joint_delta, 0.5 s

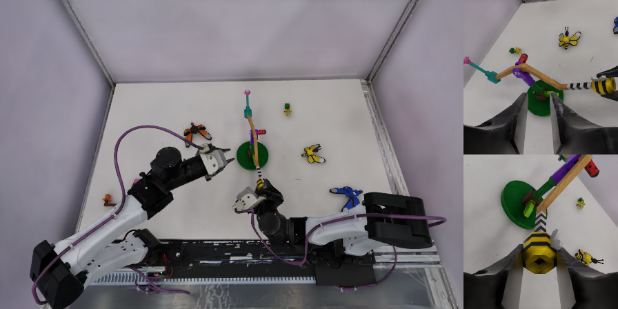R joints 82 81 21 41 64 -24, 191 -55 130, 94 31 -15, 33 -69 64, 34. L joints -42 53 38 8 19 25, 229 44 267, 47 -87 -12, -84 -40 -36, 23. Camera -150 17 968, 48 2 -88, -1 -100 -3

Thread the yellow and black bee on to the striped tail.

R467552494594476453466 L500500500500500500499
